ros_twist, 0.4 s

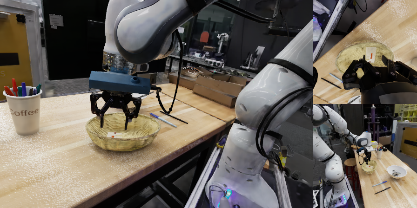R 360 141 72, 2 0 -100, 81 59 2, 67. Camera 56 514 350, 40 -84 -37, -86 -48 16

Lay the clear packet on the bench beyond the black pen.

twist: {linear: {x: -0.005, y: -0.002, z: -0.067}, angular: {x: 0.00, y: 0.00, z: 0.00}}
gripper: {position: 0.067}
